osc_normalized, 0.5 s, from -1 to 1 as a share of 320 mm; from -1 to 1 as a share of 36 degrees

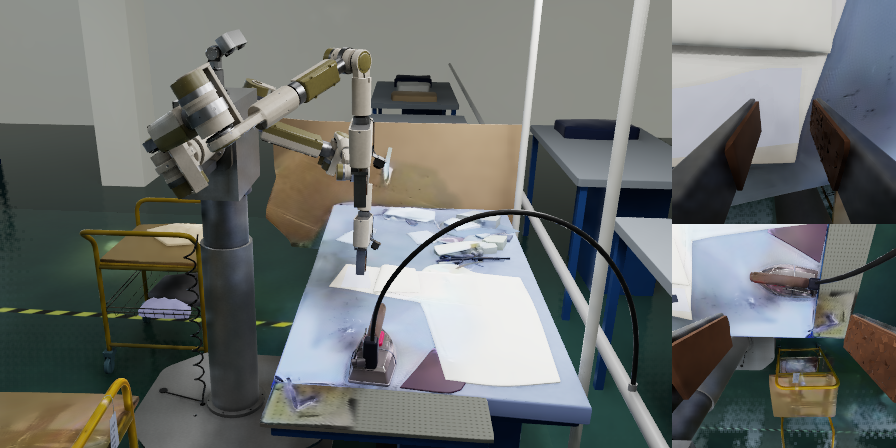R 430 -367 424, 1 0 -100, 2 -100 0, 84. L 405 54 52, -2 -18 -98, -5 -98 18, 36. Camera 525 -1773 869, -10 93 -34, 99 11 0

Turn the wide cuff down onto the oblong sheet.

[0.000, 0.000, 0.000, 0.000, 0.000, 0.000, -1.00, 0.136, 0.194, 0.166, -0.520, 0.032, -0.021, -0.13]
